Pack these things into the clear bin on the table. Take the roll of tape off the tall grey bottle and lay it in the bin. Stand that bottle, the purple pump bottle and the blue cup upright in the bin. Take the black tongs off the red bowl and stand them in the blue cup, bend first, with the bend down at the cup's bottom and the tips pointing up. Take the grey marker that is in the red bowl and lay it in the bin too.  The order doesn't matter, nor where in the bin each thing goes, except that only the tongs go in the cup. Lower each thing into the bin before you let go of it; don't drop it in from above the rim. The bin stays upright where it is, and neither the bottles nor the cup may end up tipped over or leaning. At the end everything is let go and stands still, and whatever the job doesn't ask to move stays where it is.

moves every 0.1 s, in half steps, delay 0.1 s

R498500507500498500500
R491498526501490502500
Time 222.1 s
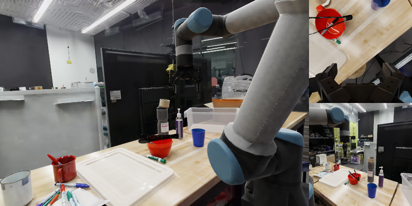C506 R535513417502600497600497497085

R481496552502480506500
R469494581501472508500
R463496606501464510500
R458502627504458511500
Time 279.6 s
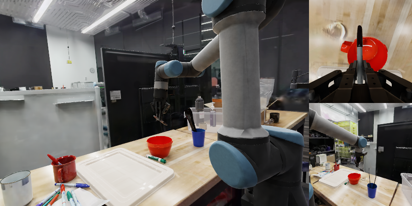C506 R507548456490599496576505435010

R653484684526502490490
R694482680526504483490
R755476687528504474490
R728478662522504478490
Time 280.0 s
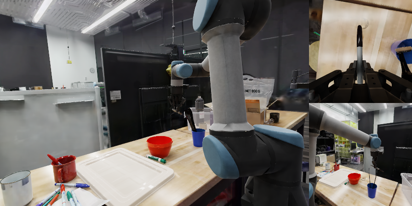C506 R541543495499599515576511436010

R740478627517506476490
R770474609516508472490
R739478592513508475490
R707482556507506477490
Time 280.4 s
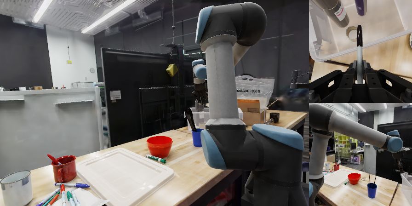C506 R590537520517595528574507433010

R682486537504506480490
R685486533504506480490
R583498511501504491490
R522504503
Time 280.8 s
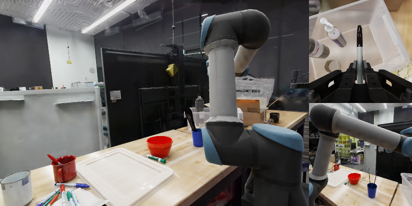C506 R621534527529591530572500431010

R503506501
R503506501
R503506501
R501504502
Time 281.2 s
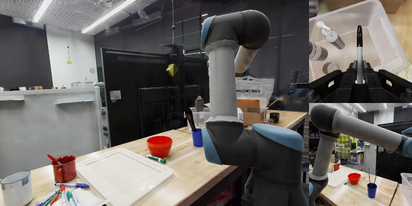C506 R622534527529591530572500431010

hold
hold
R512528513
R544598545
R582686573
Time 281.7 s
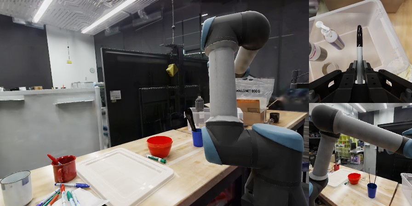C506 R624538529529591530572500431010

R603748579
R596746558
R565682532
R531586511
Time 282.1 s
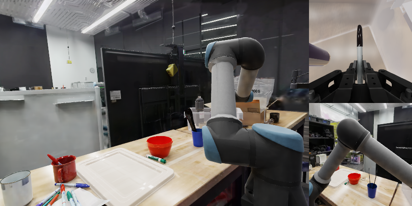C506 R640578541530591530572500431010

R507522502
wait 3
R500510500
R500522500
R500526500
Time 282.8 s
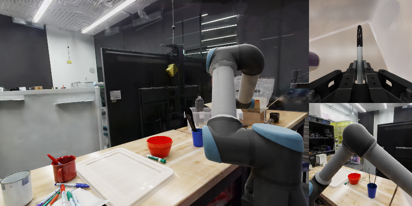C506 R642585542529591530572500431010

R499522498
R499520498
R499516498
R499514498
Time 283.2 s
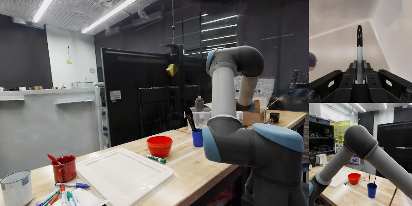C506 R642589542530590531572500431010

R499508498500500500520
R499508498500500500520
R499506496498500501520
R499506496498500501508
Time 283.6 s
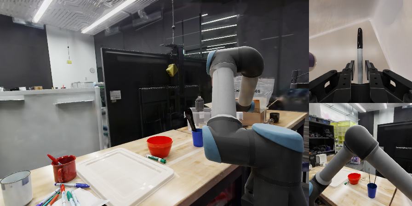C506 R643589542530590531572500431026

R499496498
R500486500
R499460498
R500434500
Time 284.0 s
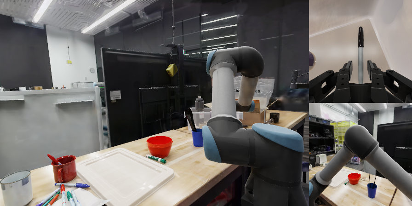C506 R642589542529591530572500431030

R494396494
R488376487
R475364468
R465368457
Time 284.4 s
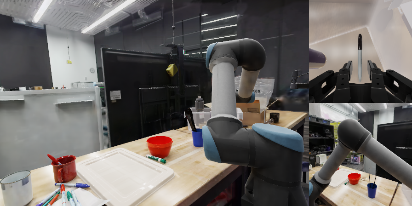C506 R641573540529591530572500431030

R454376441
R448384435
R440396425
R437402419
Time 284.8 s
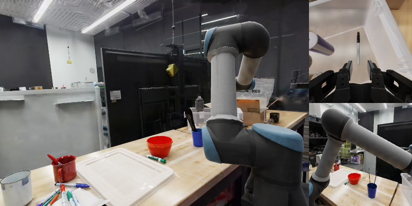C506 R633552529529591530572500431030

R447424431
R457440444
R476468472
R487482485
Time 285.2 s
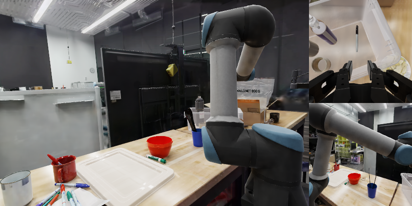C506 R624540518529591530572500431030

R497494499
R497494499
R497494499
R497494499
R499496498
hold
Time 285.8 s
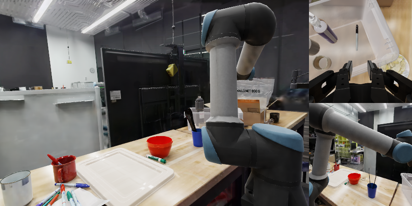C506 R623539517529591530572500431030

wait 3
R487506485499498503500
R453520446492492509500
R407542391483484520500
R367560341476478529500
R346574306473478534500
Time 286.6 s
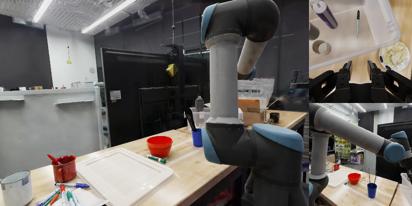C506 R613543504521595525576501435030

R341580290471478534500
R352576299475480533500
R380564333479484528500
R421542389487490519500
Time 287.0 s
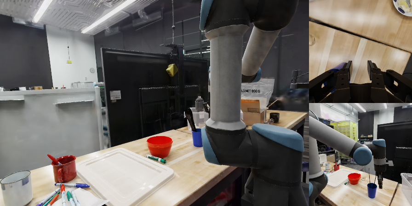C506 R585557467498599510583507445030

R463520451494496508500
R490506488
hold
hold
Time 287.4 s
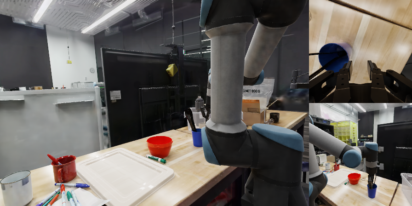C506 R578561457492599506584510447030

hold
R493510504
R486518509
R481526512
R482522510
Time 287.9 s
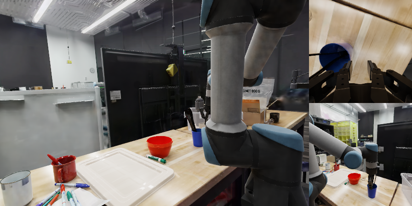C506 R577563458492599506584510447030

R482522510
R482522510
R481526512
R485522511
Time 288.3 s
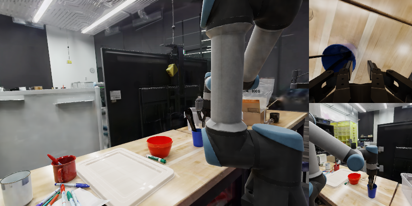C506 R573566460492599506584510447030

R490526507
R495530504
R496534501
R496532501
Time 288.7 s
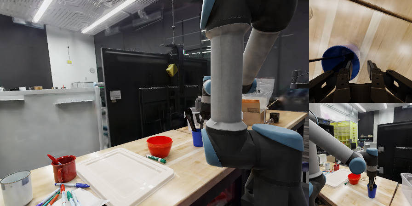C506 R572571462492599506584510447030

R496530501
R499526503
R498522501
R500514500
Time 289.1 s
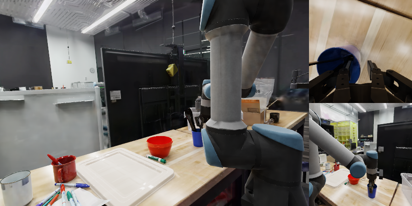C506 R571576462492599506584510447030

R500510500
R500506500498500501470
R500506500498500501470
R500504500498500501473
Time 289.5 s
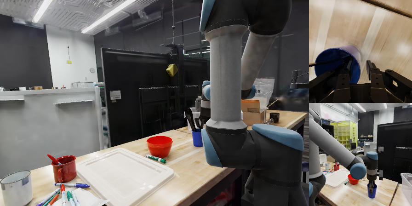C506 R571577462491599506584510447019

R503502501500500500489
R503494501
R501486502
R504464505
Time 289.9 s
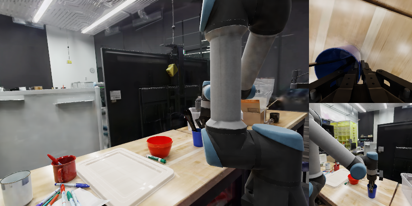C506 R571577462491599505584510447004

R508446512
R529428537
R546420559
R560418577
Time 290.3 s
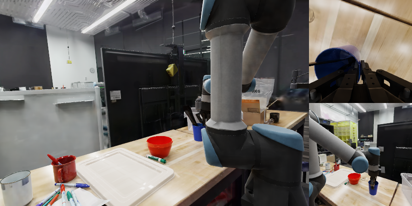C506 R574567465491599505584510447004

R561422579
R563426581
R563426581
R564428582
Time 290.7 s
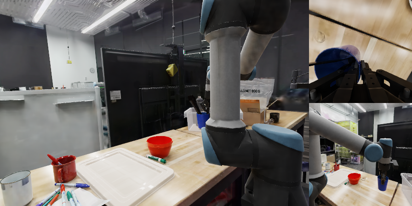C506 R585553480491599505584510447004

R564428582
R566430582
R566430582
R564432582
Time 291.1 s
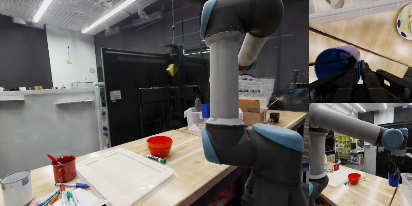C506 R596540494491599505584510447004

R564432582
R566432582
R567434584
R567434584
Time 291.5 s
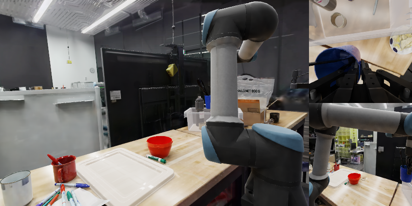C506 R608527509491599505584510447004

R567434584
R555446568
R542460554
R521482527
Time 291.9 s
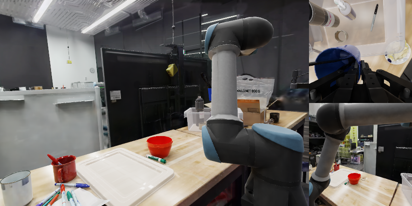C506 R618515523491599505584510447004

R512494511
R503502501
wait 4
R507526508
R517590526
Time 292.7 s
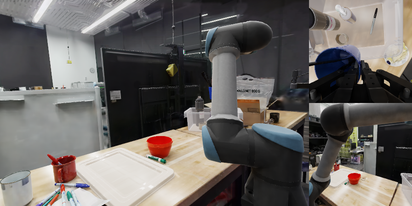C506 R620514526491599505584510447004

R525670540
R528732541
R521748527
R514720510
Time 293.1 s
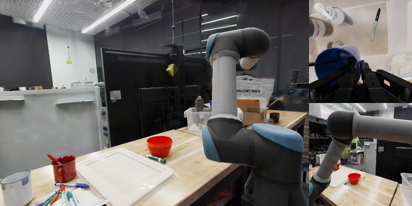C506 R625545532491599506584510447004

R506650498
R503570495
R499520498
hold
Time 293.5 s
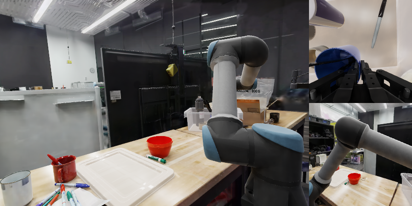C506 R626569533491599506584510447004

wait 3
R499514498
R499526498
R499526498
R500520500
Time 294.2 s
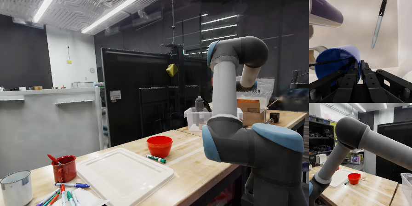C506 R626572533491599505584510447004

R500516500
R500514500
R499510498
R499506498501500502523
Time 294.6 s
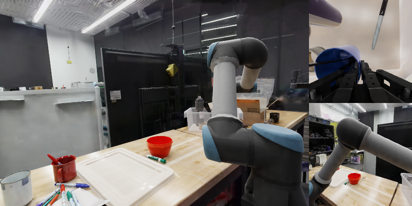C506 R626574533491599505584510447004

R500504500501500502523
R500502500500500500523
R500502500499500498510
R502494499
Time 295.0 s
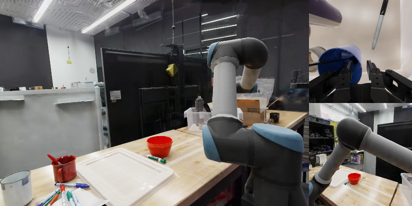C506 R626575533491599506584511447028

R502486499
R503464497
R506442498
R508408498
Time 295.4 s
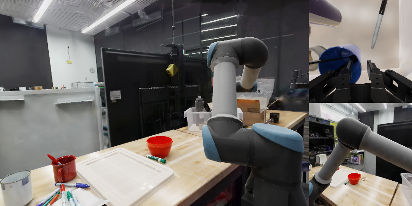C506 R626572532491599505584510447028

R508390499
R508374498502500499540
R506372500502500499540
R504370499502500499540
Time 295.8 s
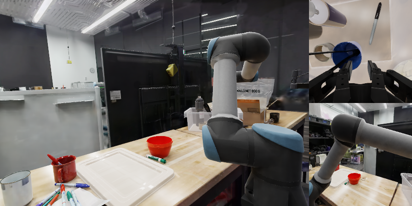C506 R627555532491599505584510447037

R503372501502500499540
R502394499502500499529
R503414501502500499517
R502450499
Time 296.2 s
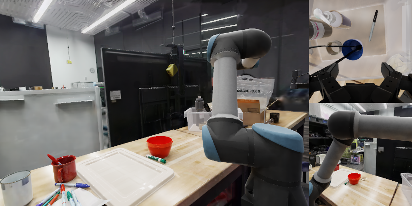C506 R627535532491599505584511447083

R502472499
R499490498
R500490500
R500490500
R500490500
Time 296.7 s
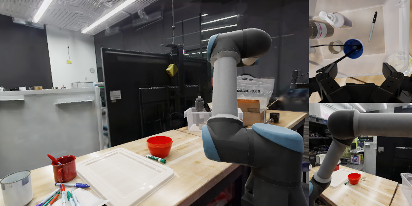C506 R627531532491599505584511447085

R499494498
R500496500
hold
hold
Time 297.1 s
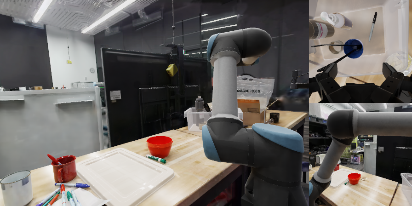C506 R627530532491599506584511447085

hold
hold
hold
hold
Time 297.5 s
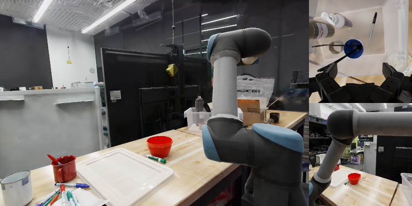C506 R627530532491599506584511447085

hold
hold
hold
hold
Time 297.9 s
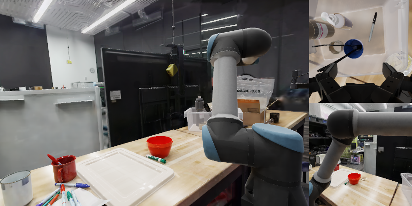C506 R627530532491599506584511447085

hold
hold
hold
hold
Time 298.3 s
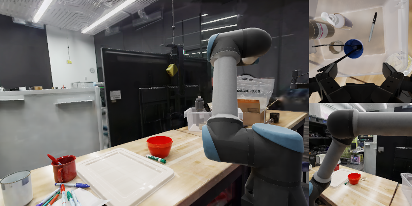C506 R627530532491599506584511447085

done
